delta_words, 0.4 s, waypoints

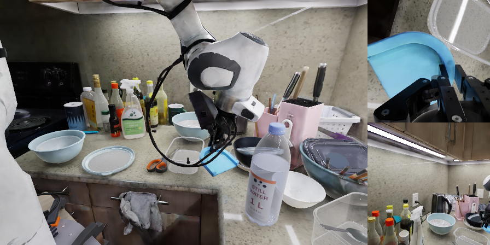R 95 296 554, -16 93 32, -21 -35 91, 16. Camera 400, 0 36 93, 100 0 0

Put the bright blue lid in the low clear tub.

R left 78 up 39 away 63 tipaway 8 ccw 30 tipleft 9 close 16
